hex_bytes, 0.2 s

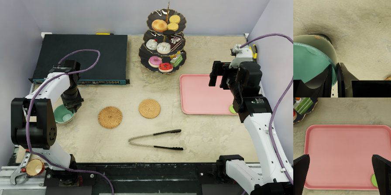R 306 714 483, 0 44 90, 100 0 0, 87. L -311 899 420, -26 96 8, 88 21 43, 5. Camera 954, 1 88 47, 100 -1 0

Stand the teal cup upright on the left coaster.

80080080080080080001482A7D1700800800800FFF
